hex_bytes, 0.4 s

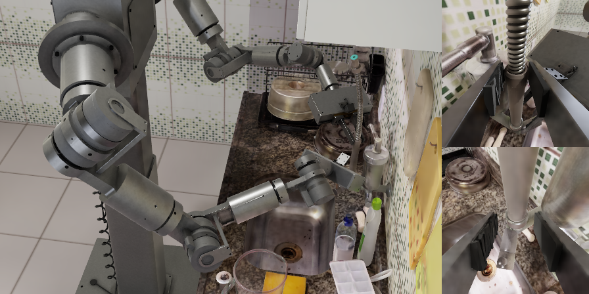R 369 1217 1382, 52 64 56, 74 0 -68, 37. L 382 1098 1403, 28 32 -91, -95 0 -30, 24. Base. Camera 1447, 0 63 78, 100 0 0

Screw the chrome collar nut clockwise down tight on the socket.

7E681E8438367ED7CFA20800800800800800800FFF800800800
